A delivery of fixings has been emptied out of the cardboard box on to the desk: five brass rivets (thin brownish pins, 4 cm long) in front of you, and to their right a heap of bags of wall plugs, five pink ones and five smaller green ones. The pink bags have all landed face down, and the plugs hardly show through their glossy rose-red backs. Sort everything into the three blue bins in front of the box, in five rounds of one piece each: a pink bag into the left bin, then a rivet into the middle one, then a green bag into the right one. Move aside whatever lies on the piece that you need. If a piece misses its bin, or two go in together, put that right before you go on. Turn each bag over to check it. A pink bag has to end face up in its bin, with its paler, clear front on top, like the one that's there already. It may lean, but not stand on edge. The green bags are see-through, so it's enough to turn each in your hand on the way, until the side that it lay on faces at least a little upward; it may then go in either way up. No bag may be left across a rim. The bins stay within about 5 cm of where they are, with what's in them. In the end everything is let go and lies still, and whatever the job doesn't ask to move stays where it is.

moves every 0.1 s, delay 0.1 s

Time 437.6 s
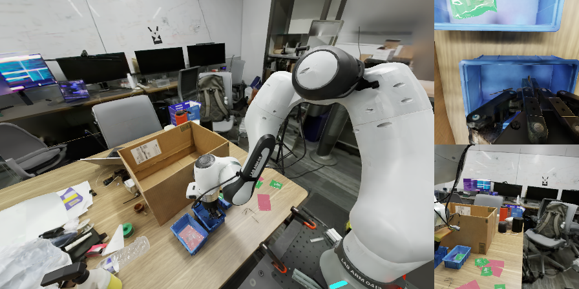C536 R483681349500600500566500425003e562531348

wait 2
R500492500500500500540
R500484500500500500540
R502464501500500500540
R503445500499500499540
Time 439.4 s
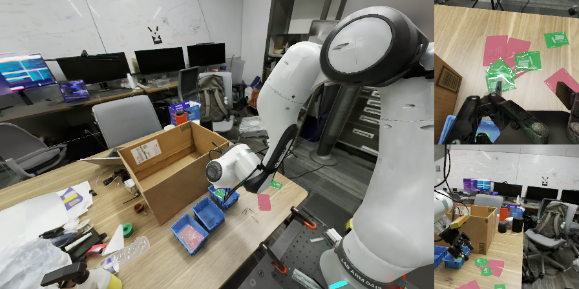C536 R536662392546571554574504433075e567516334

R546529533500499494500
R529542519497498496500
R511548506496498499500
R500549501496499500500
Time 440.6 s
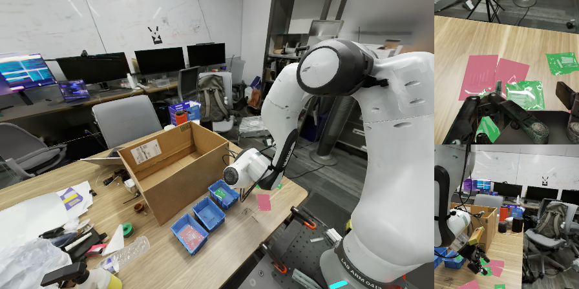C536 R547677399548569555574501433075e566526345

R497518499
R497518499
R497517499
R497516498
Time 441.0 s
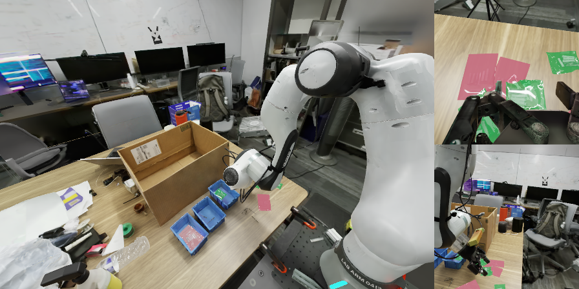C536 R547678399548569554574501433075e566526345

R497515498
R497514498
R497514499
R497514499
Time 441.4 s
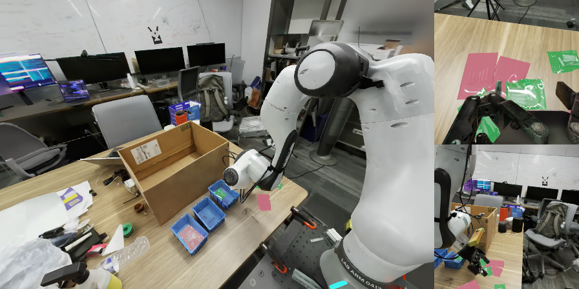C536 R547679399548569554575501433075e566527346

R497513499
R498509499
R499505500
hold
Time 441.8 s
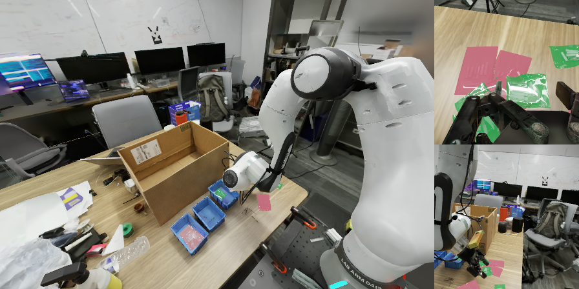C536 R546682399548570553575500433075e565529348

R500498501
R500497501
R501498500
R501498500
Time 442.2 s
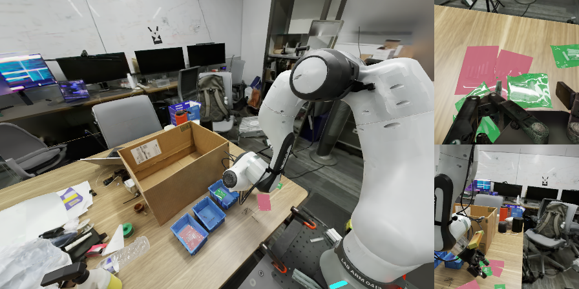C536 R546682399548569554575500434075e565530348

R501498499
R501498499
R501498499
R501498499
R501498499
R501498499
R501498499
R501498499
R501498499
R501498499
R501498499
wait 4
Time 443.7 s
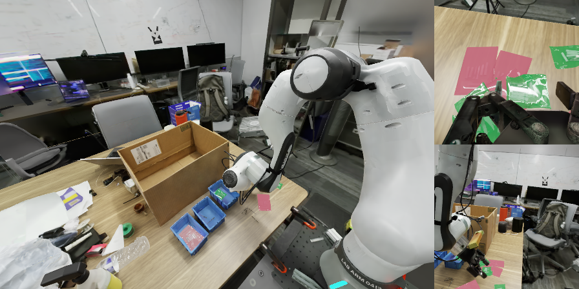C536 R546681399548569554575500434075e565529348

hold
hold
R499501501500500500460
R499501501500500500460
R499501501500500500460
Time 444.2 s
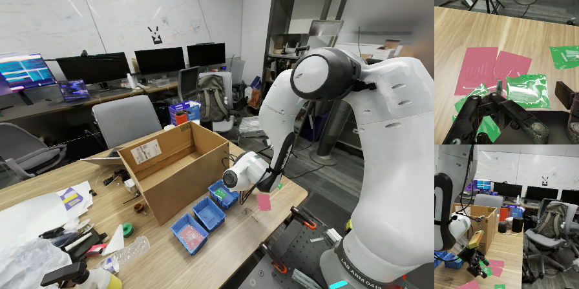C536 R546681399548569554575500434060e565529348

R499501501500500500460
R498493500500500500460
R497485500500500500460
R496469499491501504460
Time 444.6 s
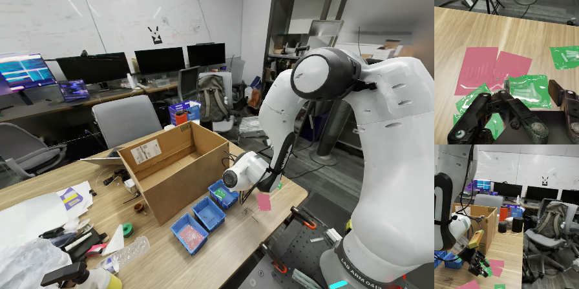C536 R546681399548569554575500434055e567527346

R495454496482502507490
R495448494473504511490
R497445495468504515490
R497452494466503516490
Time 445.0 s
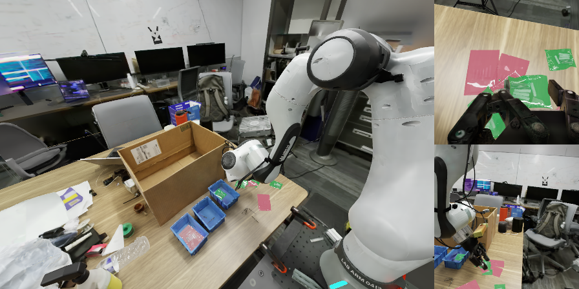C536 R544667399543584532571489431055e575518340

R496461493466503517490
R491469490464503519490
R485473490461503522490
R478478492458504526490
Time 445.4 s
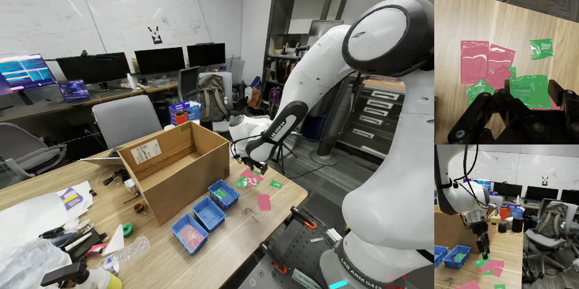C536 R544656395529596496570476433055e585513336

R472481492455505529490
R465489493455505537490
R458496493456507544490e544550556
R456502495460509550490e551560558
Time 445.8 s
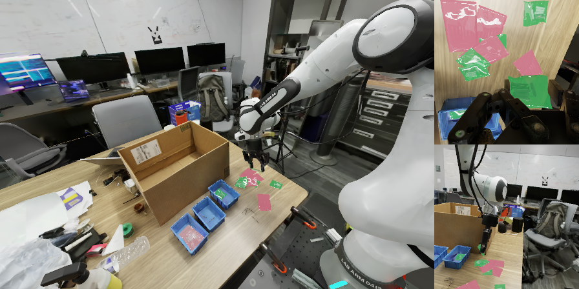C536 R539651390498589455575471440055e596519343

R457503497463510552490
R459502499466511552490
R460499501468511551490
R462497504471511548490
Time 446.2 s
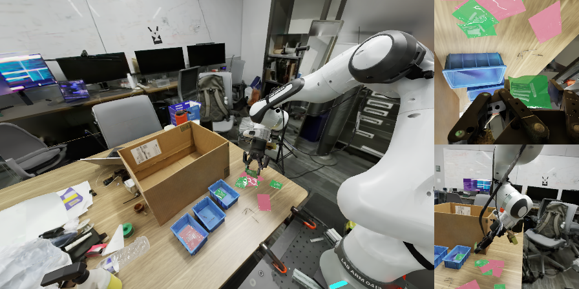C536 R531653385459559431579485440055e609536355

R465495507473511545490
R472495511482509533490
R480494514489507522490
R486492515495505514490
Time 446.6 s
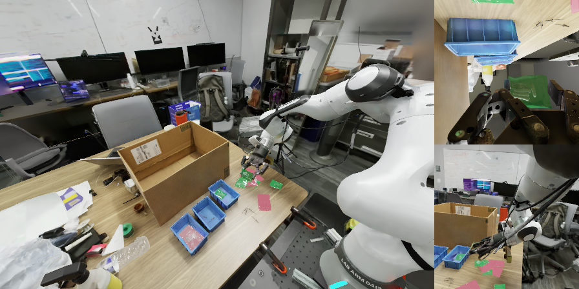C536 R526654384442533426577494437055e617551361

R490489514498503509490
R492488513500502507490
R494490512500502506490
R496494509500502505490
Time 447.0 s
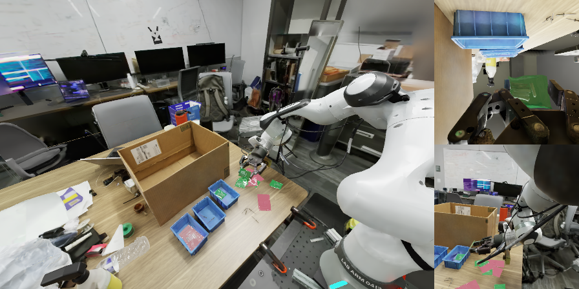C536 R524652386439529426577498436055e619555362

R498499505500502503490
R499502501
R500502499
R501502499
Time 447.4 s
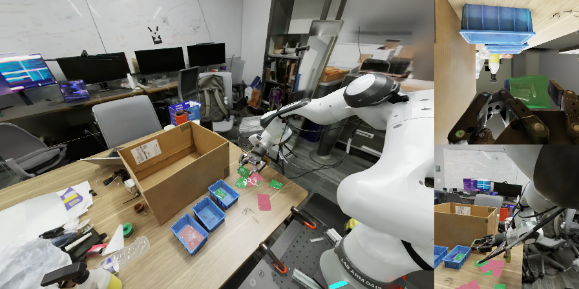C536 R523651387437527427576500435055e619556362

hold
hold
R499501499503500496490
R496502498507500493490
R491504496516500482490
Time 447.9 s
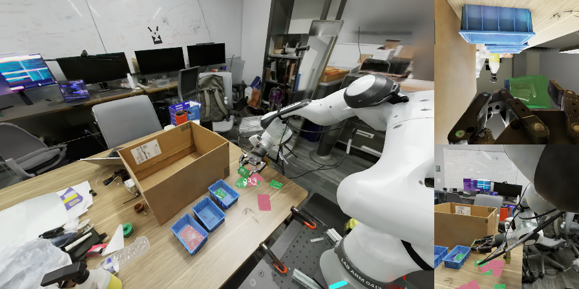C536 R522652388436529428575500434055e618553361

R487505492525500472490
R484505486534500462490
R486504481540499454490
R489505478543500451490
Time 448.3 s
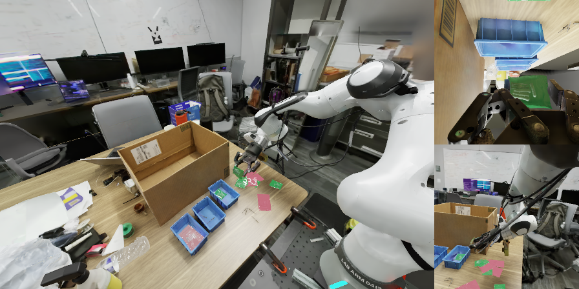C536 R514654388444557440572498431055e610540357

R493504478545501451490
R496503481543502455490
R498502486541503460490
R497502492538504466490
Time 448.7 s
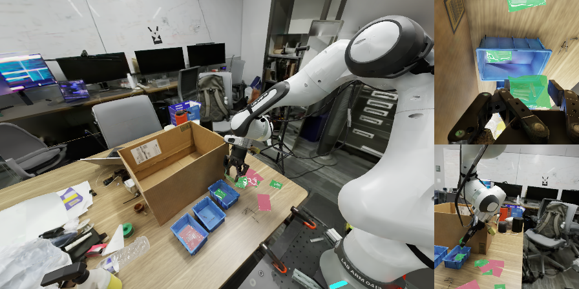C536 R506657380483595473571492430055e586519342

R492502495535504471490
R489509497532504476490
R487517499530504479490
R490523501525503485490
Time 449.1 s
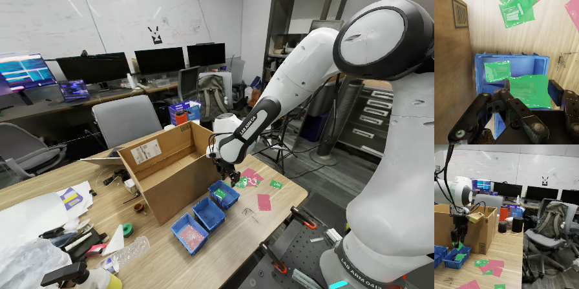C536 R503660377511599502567494426055e570515333

R492527504520503489490
R494526507513502494490
R495524509508502497490
R496519508505501499490
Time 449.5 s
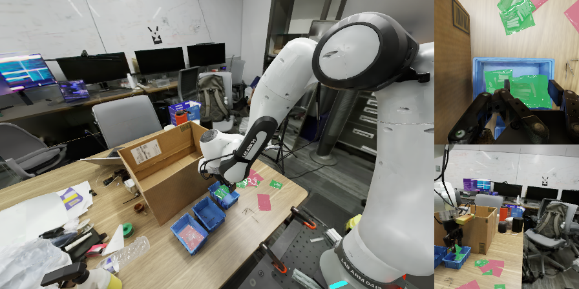C536 R503667377519597513566497425055e562517332

R495515507504501500490
R494513505503500501490
R493512503503500502490
R492516502503500502490
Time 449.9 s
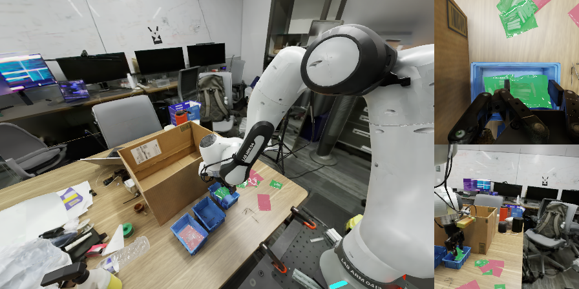C536 R504671378521597513565496424055e560520335

R492520502503500502490
R491524502503500502490
R491527501503499503490
R490525501503499503490
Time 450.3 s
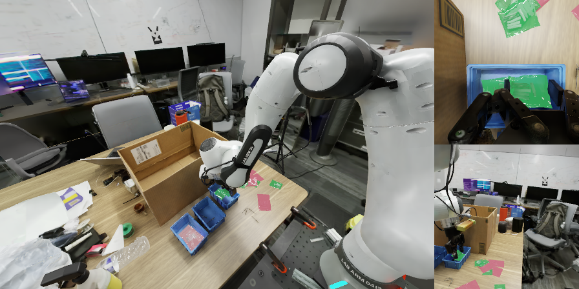C536 R504677378522597514565496424055e557523337

R490521501503499503490
R490514501503500503490
R490507502503500503490
R490503502503500503490
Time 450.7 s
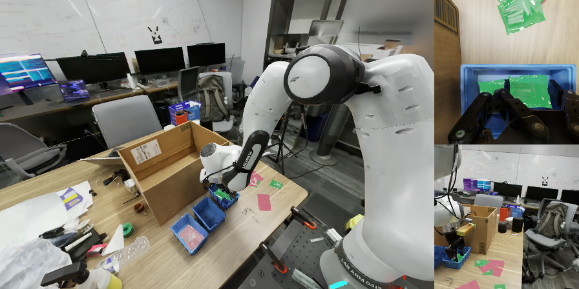C536 R504681378522597514565496424055e556526339

R491501501503499503490
R492501501503499503490
R492502500502499503490
R494502499
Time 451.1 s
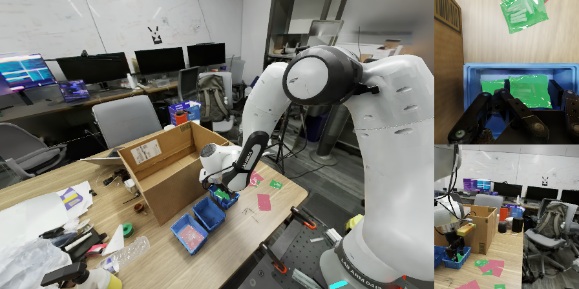C536 R503681379520597515565498424055e555526339

R496502499
hold
hold
hold
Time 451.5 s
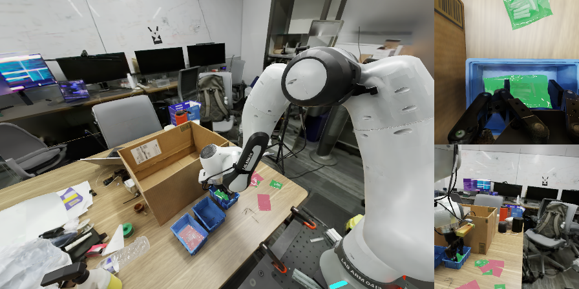C536 R501681379519597516565499424055e555527339

hold
hold
R501499500500500500521
R501499500500500500521
R501499500500500500521
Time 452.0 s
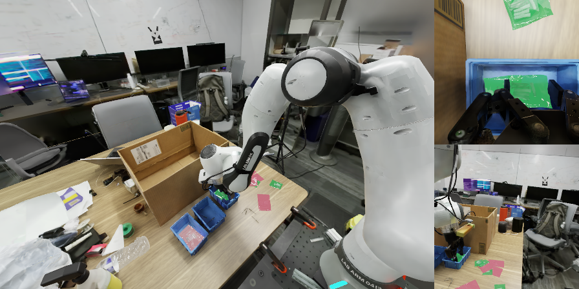C536 R501681379519597516565500424065e555527339

R501499500500500500515
R500499500500500500506
hold
hold
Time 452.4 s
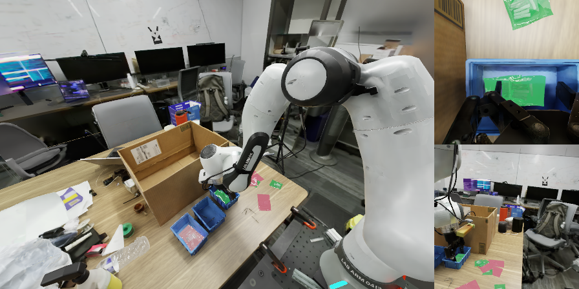C536 R501681379519597516565500424075e555526339

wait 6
R500491500
R500482500
R502462499
R505444497
R521444494498510500500
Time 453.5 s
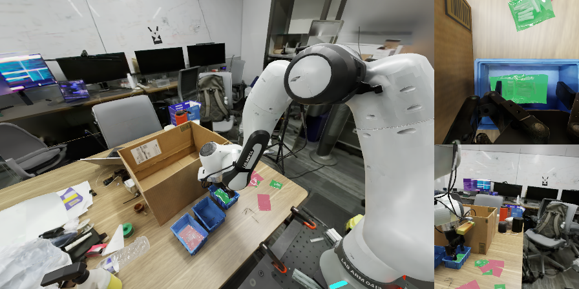C536 R499673381517597517564502423075e558522336

R537450493497519500500
R552470491495534500500
R560487489494546501500
R557498487492555500500
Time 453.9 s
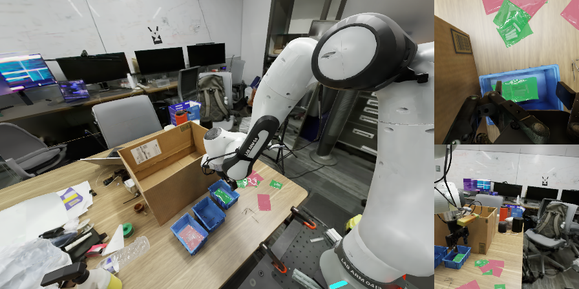C536 R511664381518598508535502406075e566515332

R550503487491559500500
R542503488489561498500
R537502489488561496500
R533501489485560494500
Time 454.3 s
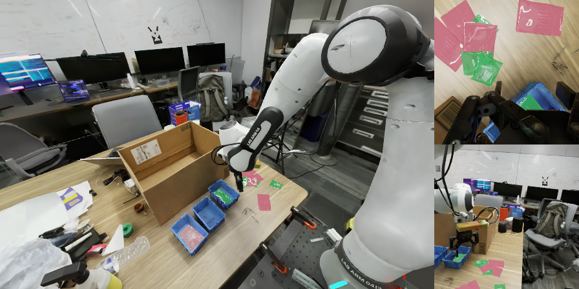C536 R523666380518598491481494402075e570514332

R529501490482559493500
R526501492478558490500
R523504493474557489500
R522506494470555486500
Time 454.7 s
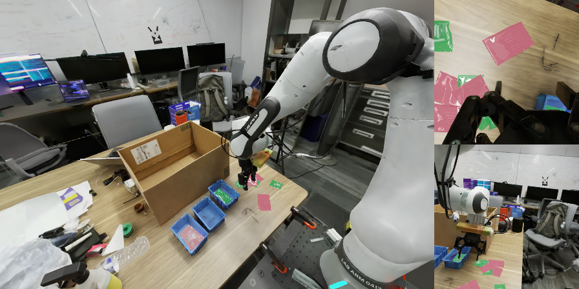C536 R536665377511591461423483438075e574517338

R522508494467553485500e503537544
R525512495465550482500e502546549
R528515496463547480500
R523526497466538481500
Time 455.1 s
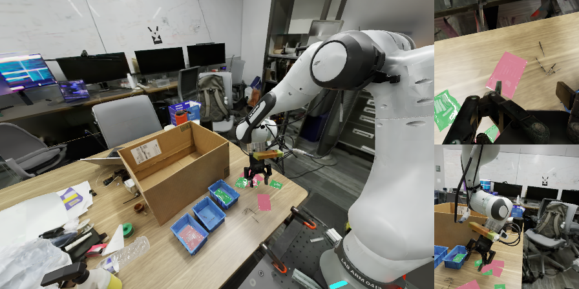C536 R546667376501576435402487483075e576525347

R517537498469530484500
R504540499478519490500
R494538499486511496500
R488527499491506499500
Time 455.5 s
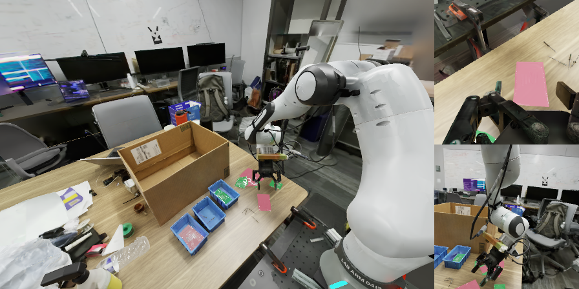C536 R554680375494561421400501509075e578539359

R486516499494504501500
R487508499495503502500
R487504499495503502500
R488502498495503502500
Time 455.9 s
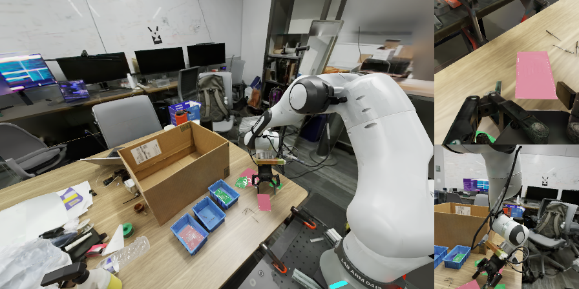C536 R554684376494560420400502509075e577545362

R488502497495502502500
R488501496495502502500
R488501495495502502500
R489501495496502502500
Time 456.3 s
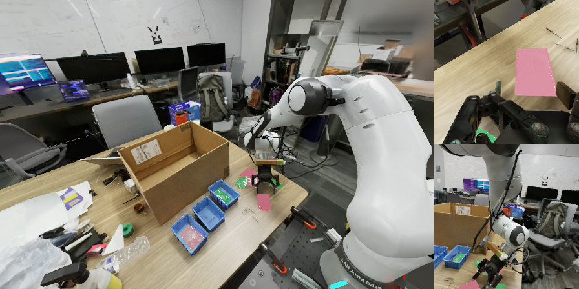C536 R553685376494560420400502509075e577546362

R489502495496502502500
R489502495496502502500
R489502495496502502500
R489502495496502502500
R489502495496502502500
R489502495496502502500
R491503496497502502500
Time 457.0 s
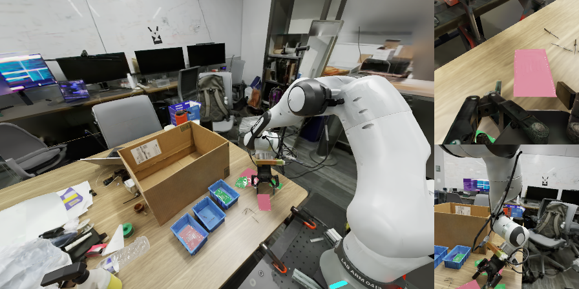C536 R552685376492558419401502511075e577547363

R492502497
R493502497
R496501498
R498498500
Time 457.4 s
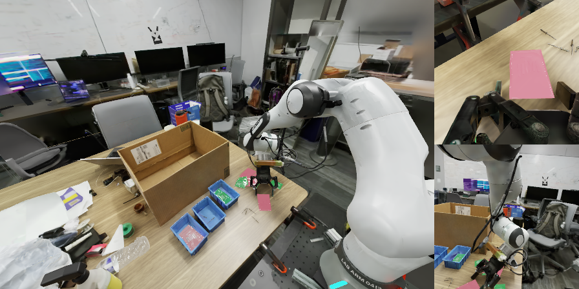C536 R551686375491557418401501512075e576549363

R500497501
R500497501
R501497501
R501497501
R501497500
R501497500
R501497500
R501498500
R501498500
R501498500
hold
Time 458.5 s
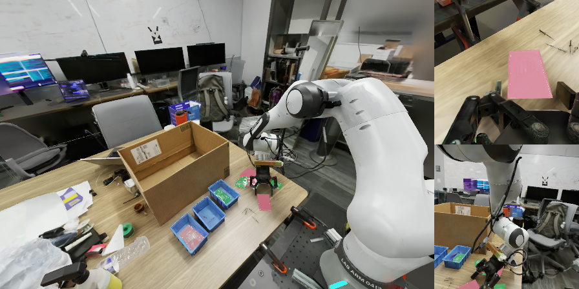C536 R551686375491557418401500512075e576549363

hold
hold
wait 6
R501500499500500499460
R501500499500500499460
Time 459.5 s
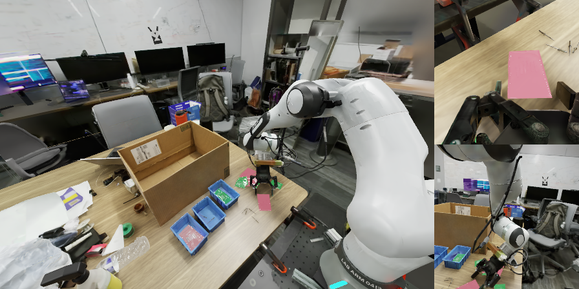C536 R550685376490557418401500512068e577549363

R501500499500500499460
R501500499500500499460
R500492498500500499460
R500484498500500499460
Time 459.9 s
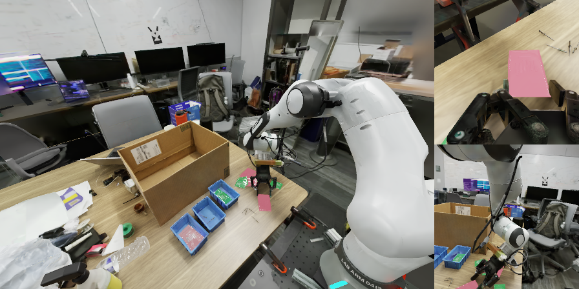C536 R550685375490557418401500512057e577547362

R498462498506498499460
R497442499512497498460
R496425498521494497490
R497416497529492496490
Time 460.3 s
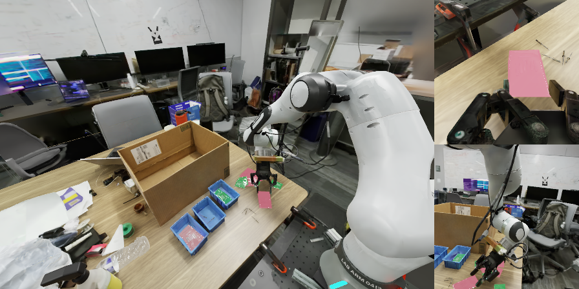C536 R549670377492564423400498509057e577533352

R497416493536489494490
R498418489540488493490
R486435480545486492490
R474450473548484492490
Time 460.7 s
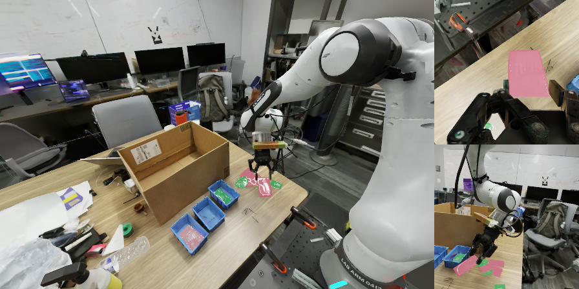C536 R546649377502584447400502499057e578512331

R460469465551481492490
R450481462554479492490
R447487463552479495490
R446489466549478498490
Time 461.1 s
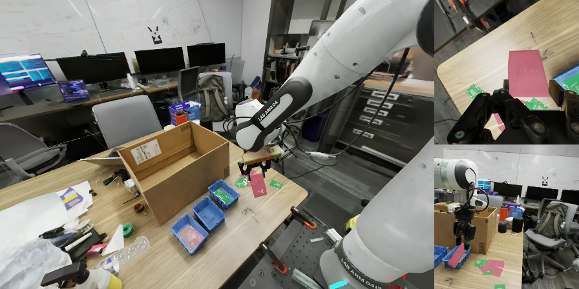C536 R530642365521598504404521482057e581500302

R446489470543478502490
R444489473539478505490
R438489472535477510490
R431488469531475514490
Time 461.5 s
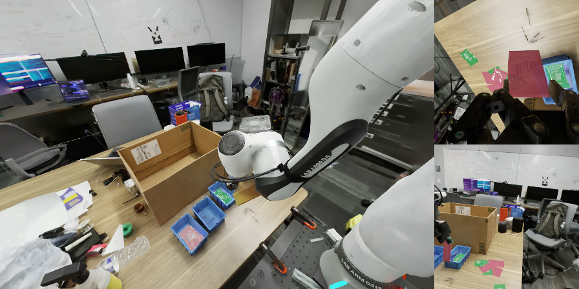C536 R516639356513586549409531471057e580499291

R426489465526474520490
R423489461521472523490
R418490455517472527490
R415492450513471528490
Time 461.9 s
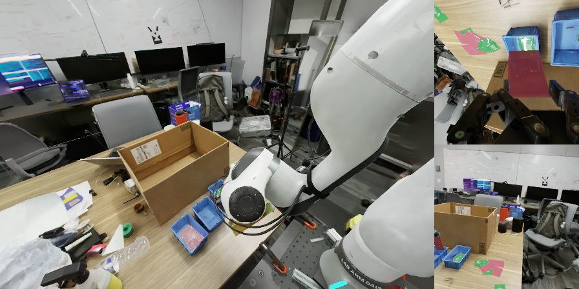C536 R496635347480569569414522453057e577499289

R410493448511473528490
R405493446509475528490
R412506450505480524490
R423519454502484519490
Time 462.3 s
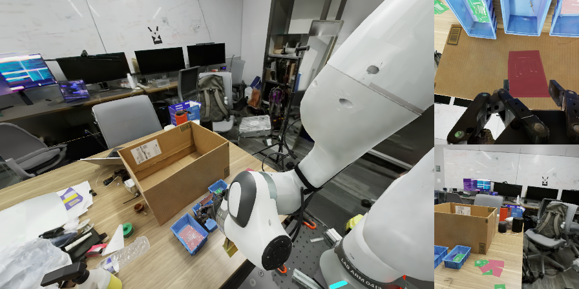C536 R476631336450551570423511437057e571501294

R444544467500487515490
R460563478500489512490
R474568486498492508490e431556574
R482568490497495505490
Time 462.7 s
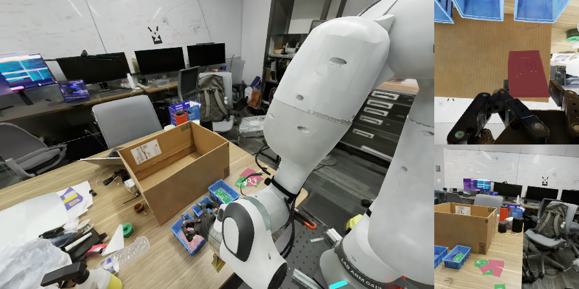C536 R465643331434538565431503428057e557510311

R485549492496497502490
R486531492497498501490
R486516492498498501490
R487508493
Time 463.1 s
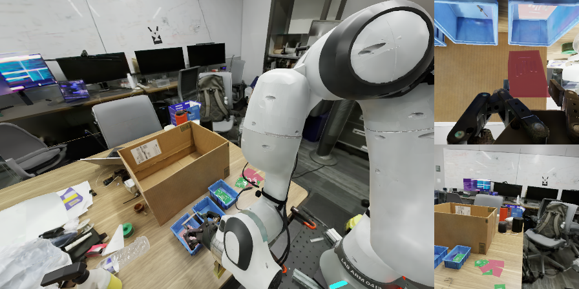C536 R464651330434539564431501428057e548518320

R489505493
R490506493
R493506495
R495506496
